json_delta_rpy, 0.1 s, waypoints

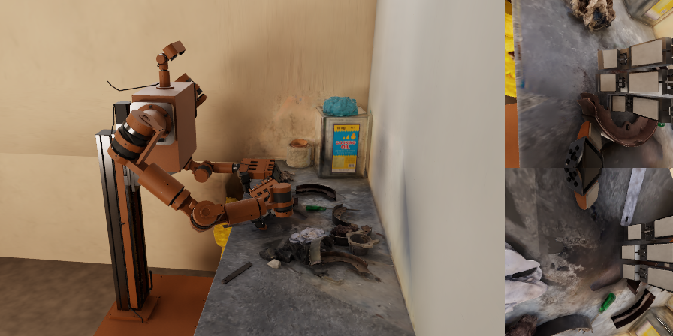R 405 -43 22, 31 -10 -95, -52 -85 -8, 73, tips -132 -44 138, -176 -126 124, -152 -157 130, -126 -181 117. L 368 207 22, -5 11 -99, 75 66 4, 26, tips -133 62 127, -139 110 124, -95 117 120, -72 142 110. Camera 511 -1715 871, -9 93 -34, 99 10 0

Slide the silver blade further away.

{"right": {"position": {"x": -10.7, "y": -5.5, "z": -0.1}, "rotation": {"roll": 0.1, "pitch": 0.4, "yaw": 1.8}, "grip": 0.63, "thumb": {"thumb_x": 0.0, "thumb_y": 0.6, "thumb_z": 0.4}, "middle": {"middle_x": -0.3, "middle_y": -0.2, "middle_z": -0.1}, "ring": {"ring_x": -0.6, "ring_y": -0.5, "ring_z": -0.2}}, "left": {"rotation": {"roll": -0.6, "pitch": -0.5, "yaw": 0.1}, "thumb": {"thumb_x": 0.0, "thumb_y": -0.1, "thumb_z": 0.1}, "index": {"index_x": 0.1, "index_y": 0.0, "index_z": 0.1}, "ring": {"ring_x": -0.7, "ring_y": 0.8, "ring_z": 0.2}}}
